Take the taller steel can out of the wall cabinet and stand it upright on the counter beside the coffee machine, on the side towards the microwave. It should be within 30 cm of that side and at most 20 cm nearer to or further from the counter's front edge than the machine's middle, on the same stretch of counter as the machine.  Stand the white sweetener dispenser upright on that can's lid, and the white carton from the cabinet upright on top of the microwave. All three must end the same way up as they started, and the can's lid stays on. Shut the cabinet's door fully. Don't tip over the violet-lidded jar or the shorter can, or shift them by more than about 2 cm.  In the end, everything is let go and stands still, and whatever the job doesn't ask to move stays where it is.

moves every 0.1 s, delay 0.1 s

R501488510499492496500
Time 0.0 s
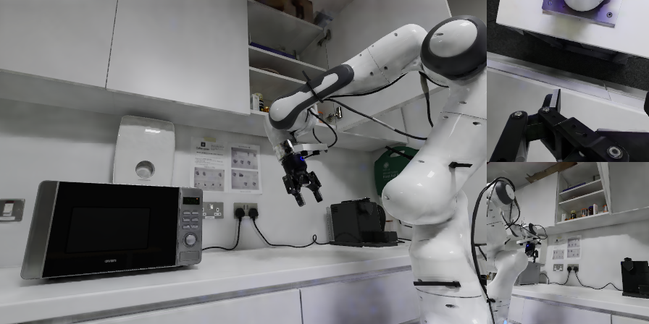C486 R556492439530594487421517441087e618416364

R502477520497485493500
R503459534496474487500
R502446544494468483500
R500438550492464481500
R499435553491462480500
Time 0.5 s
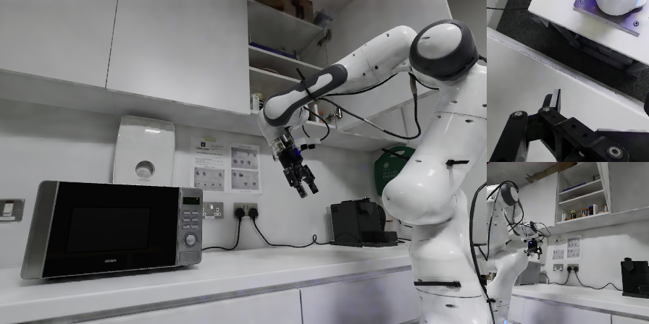C486 R558480450544590497445525420087e614414370

R498434554491462479500
R498433554492462478500
R498431553493462478500
R499429552493462478500
R500426550494463478500
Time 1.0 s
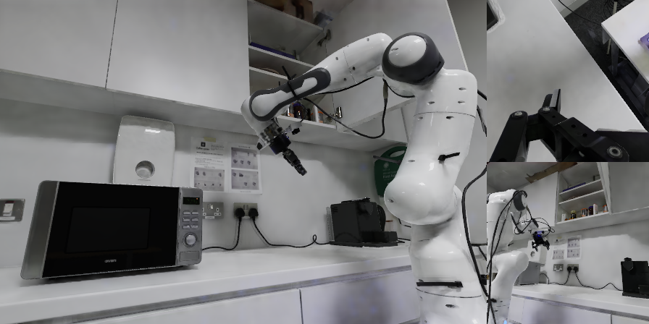C486 R559457470563576519498526403087e607411382

R501424550495463478500
R501421549497463478500
R501420549498463478500
R501419549500463479500
R503418548502464480500
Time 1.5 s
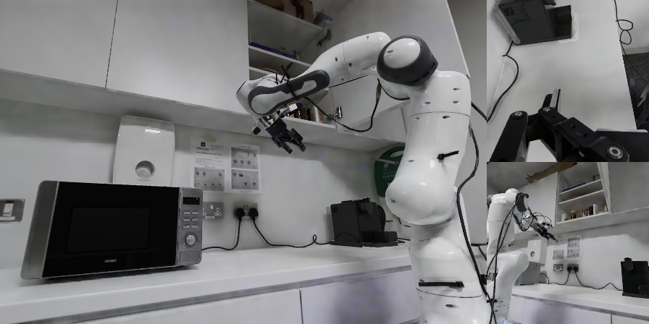C486 R560428489565558549549516415087e607411383

R506415545504465481500
R508413542506466482500
R509412537509469483500
R509412533512471484500
R509412529514473486500
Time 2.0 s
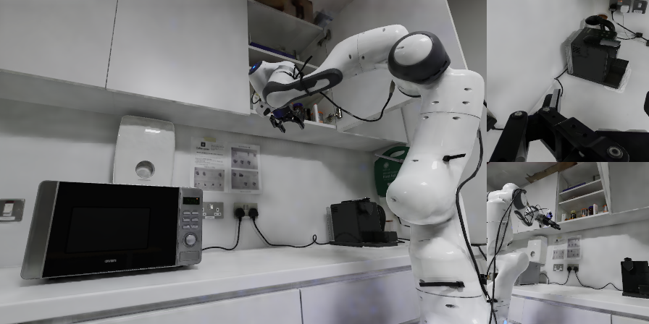C486 R562396506549538578582508444087e613412379

R508412527516474488500
R508411526517475489500
R508411526517476489500
R508416534516478490500
R508421542516480490500
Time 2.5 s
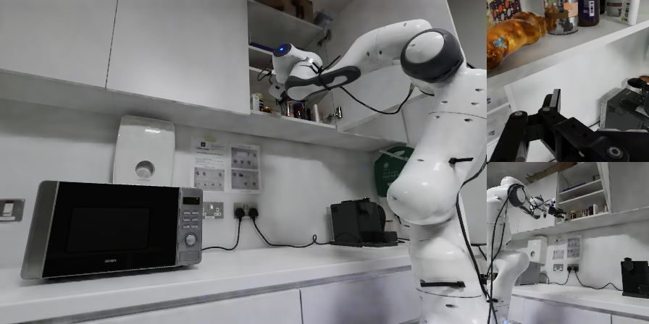C486 R566363516524514596597505475087e619412378

R506436555513485492500
R504448566510489493500
R498465569506493495500
R494475569503496497500
R491482555502498498500
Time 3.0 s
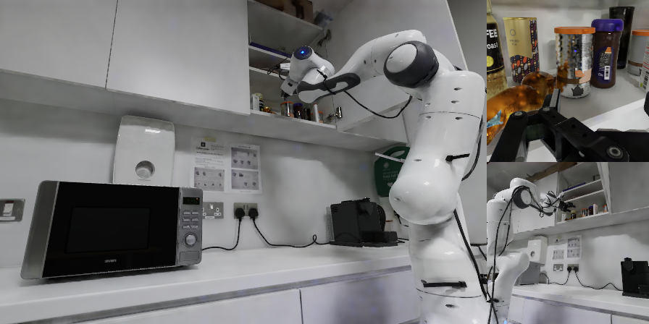C486 R571347536511501599599501489087e617411388

R490484542
R491486526
R493488514
R495490507
R496492504
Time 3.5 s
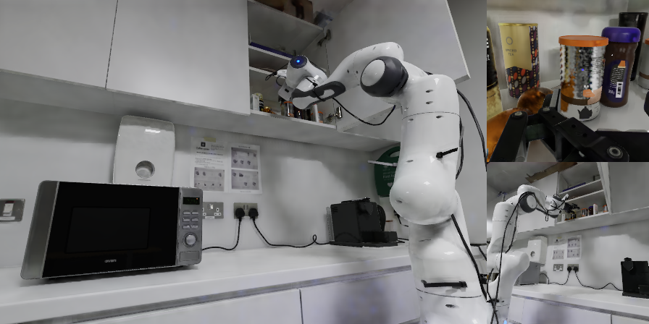C486 R570344546511500599599499489087e611411398

R497494503
R497495504
R497497504
R497498503
R498499502
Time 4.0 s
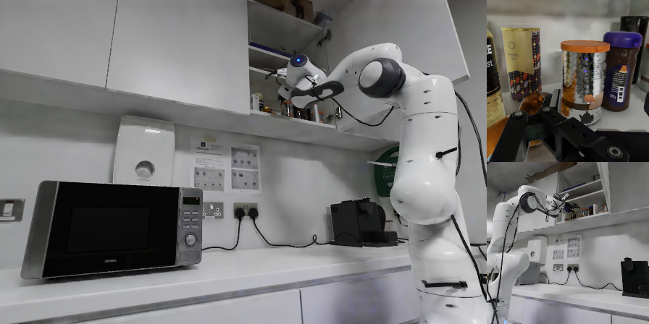C486 R569343547510500600600500490087e610411399

hold
hold
hold
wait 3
R500501512
R498501524
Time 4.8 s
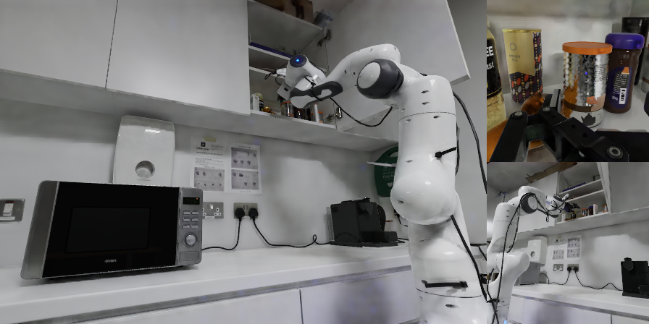C486 R569343547510500600600500490087e608411401

R498501535
R496500542
R496498539
R497496534
R500494530
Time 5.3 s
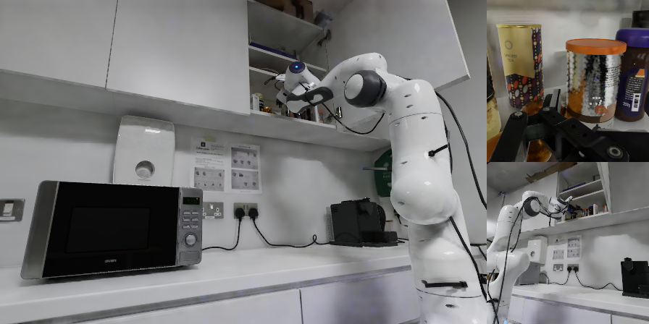C486 R568345559508501600600500492087e603413409

R503494527
R505494527
R506495527
R506496526
R506497524
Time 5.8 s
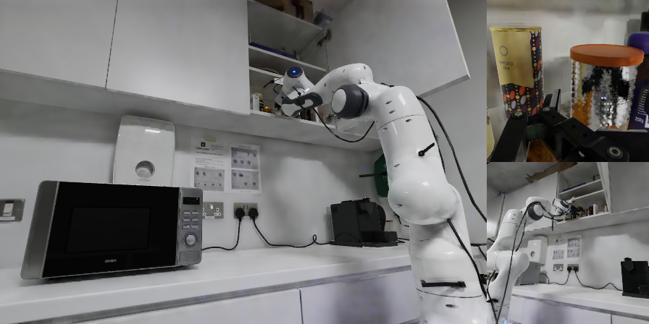C486 R568344567508501600600500492087e597416418

R505497522
R505498519
R505498514
R506499510
R506499507
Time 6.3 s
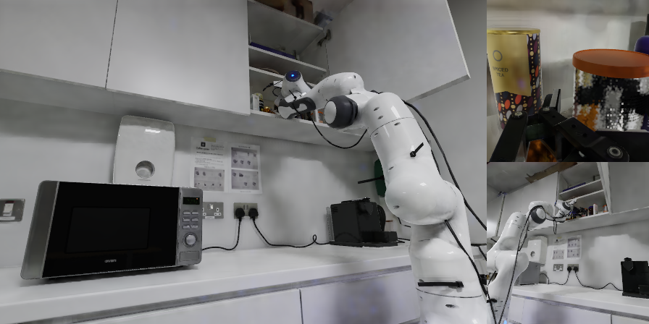C486 R567343572508500600600499492087e594419424

R507499505
R507500504
R507501504
R506502504
R503502503
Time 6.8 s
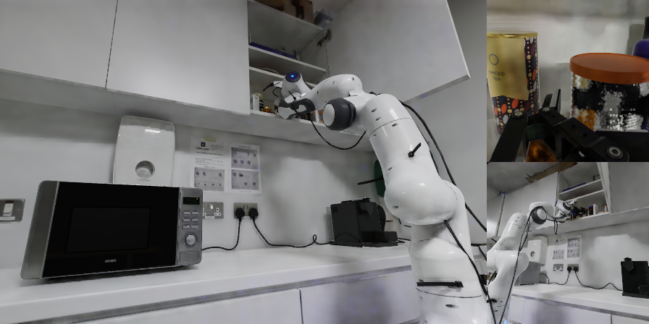C486 R569343573510499600600499490087e594419426

R501502501
hold
hold
hold
hold
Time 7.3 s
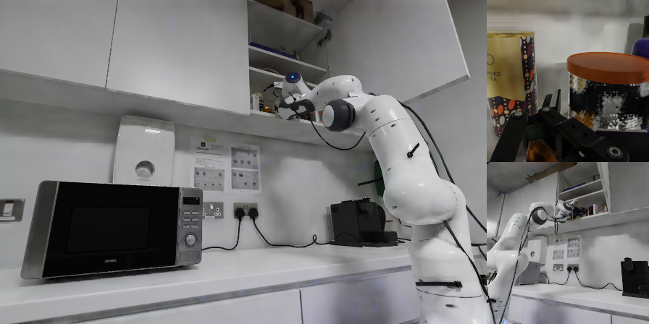C486 R569343574509499600600499491087e594420427

hold
hold
R501501499499500501460
R501501499499500501460
R500500499499500501460
R500500499499500500460
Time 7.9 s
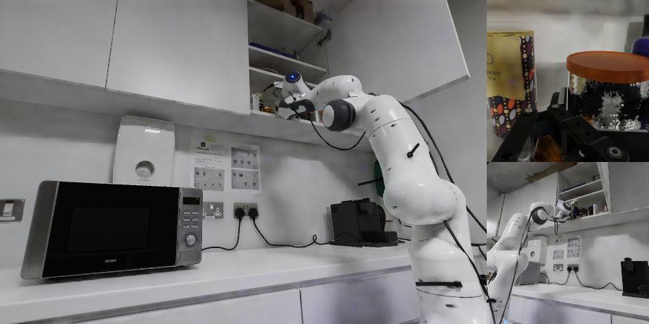C486 R569343574510500600600500490073e594420427

R500500500500500500460
R500500500500499500460
R500494490500499500460
R500487481
R508487464
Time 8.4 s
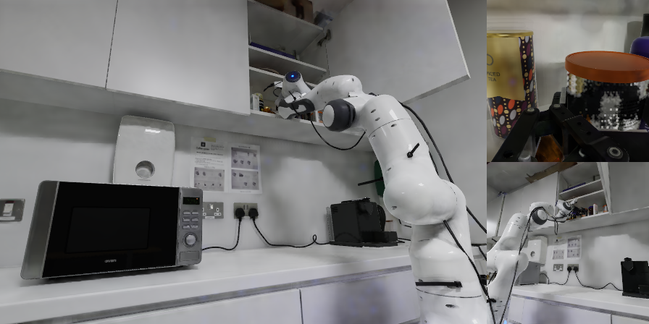C486 R569342573510500600600501490073e595418424

R516489449
R524496437
R529504430
R530510427
R529515426497498501490
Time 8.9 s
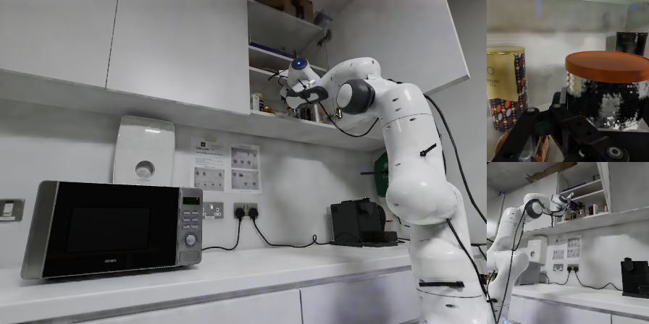C486 R578334554512498599599500488073e604413408

R529525429498498500490
R529533432498499500490
R528558453499502500490
R528579472499505500490
R526596490499507500490
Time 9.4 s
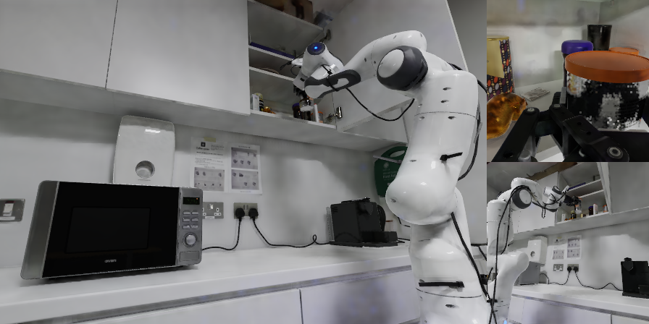C486 R589343533515500599599500485073e618411385

R523603501500507500490
R521602505501506500490
R521599505502506501490
R521596503502506501490
R521594502502505501490
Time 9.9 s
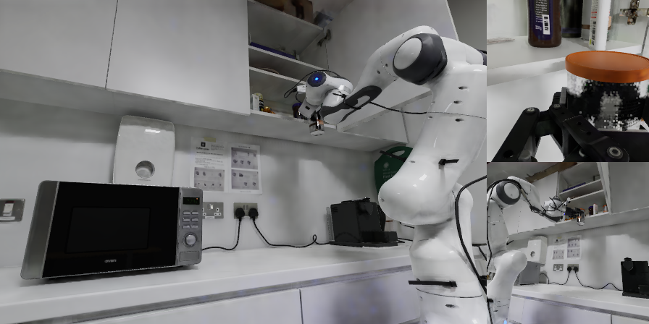C486 R599379537529502596596499471073e620413374

R520593502502505501490
R519592503502505501490
R519592503501505501490
R520591504501506501490
R519590506502506501490
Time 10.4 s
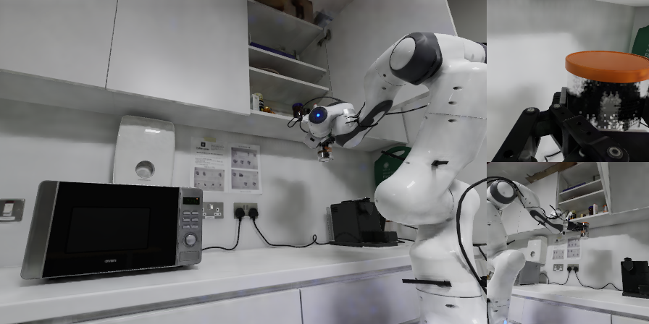C486 R608413540539502592592499461073e617413372

R518590508502506501490
R517590510502505500490
R516590511502504500490
R516590512502504500490
R515590513501504501490
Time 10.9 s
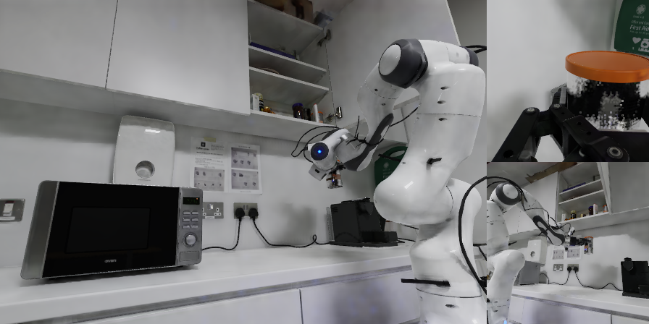C486 R616446543548501588588499452073e614412380

R514590514501503501490
R513590515501503501490
R513590516502502500490
R513591517502502500490
R511586517502501500490
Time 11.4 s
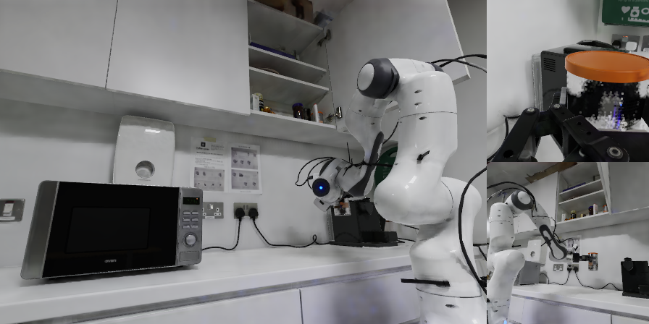C486 R623479547556501583583499444073e608411399

R509580517501501501490
R506565515
R504552516501499501490
R501534514
R500523512502497500490
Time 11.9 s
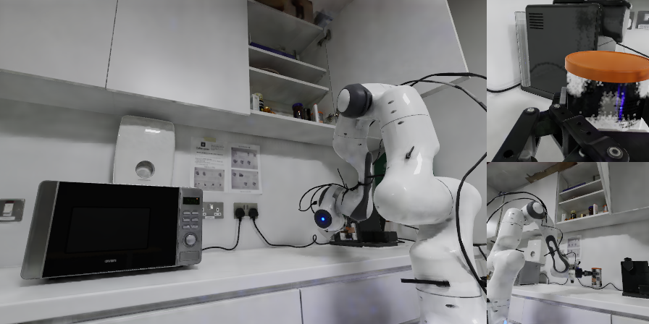C486 R628504551560501580580498440073e603415417

R498512509502497501490
R497506506502496501490
R497502504501496501490
R497501503501496501490
R497501503501496501490
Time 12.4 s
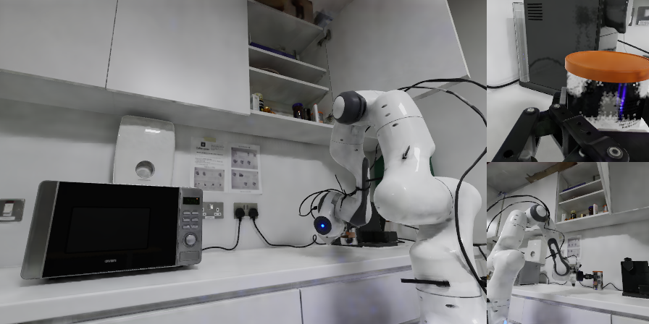C486 R628506552561501579579499439073e601417422

R497502502501496501490
R498502501501497501490
R499503500
R500504499
R500503498
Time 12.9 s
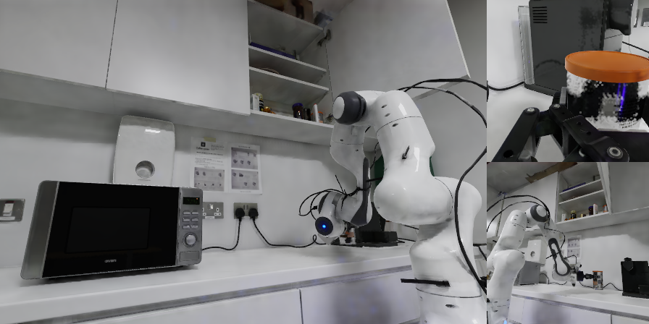C486 R627506553558500581581500442073e601417422

R501502498
R501501498
hold
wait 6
R499498500
R499506500
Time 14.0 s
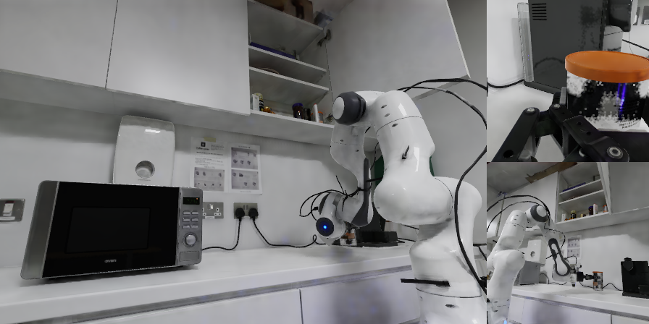C486 R627507553558500581581500442073e601417423

R499513500
R499516500
R499517501
R499515502
R499513503
R499509503
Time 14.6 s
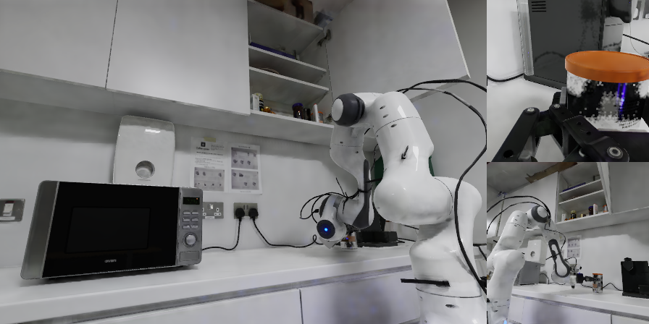C486 R627512552558502582582500442073e601418424

R499506503
R499503504
R499502504
R499501504
R499501504
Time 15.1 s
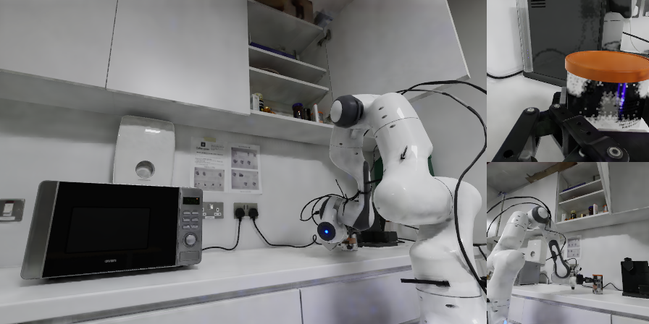C486 R628513552558501582582500442073e600418426

R498500503
R499500502
hold
hold
hold
